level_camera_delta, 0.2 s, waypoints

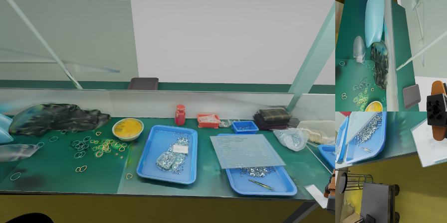R 731 742 337, -51 79 35, -50 -60 62, 49, tips -95 -74 148, -102 -123 153, -79 -143 151, -38 -90 41, -19 -109 33. L -651 -9 700, -5 81 58, -60 -49 63, 49, tips -96 74 149, -102 123 152, -77 141 150, -38 91 41, -19 109 34. Base. Camera 1549, 0 59 81, 100 0 0

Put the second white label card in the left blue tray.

R500508499500500500499t500500500i500500500m501501500r500500499l500500500 L500500500500500500499t500499501i500499500m500499500r500500501l500500500 B500500500
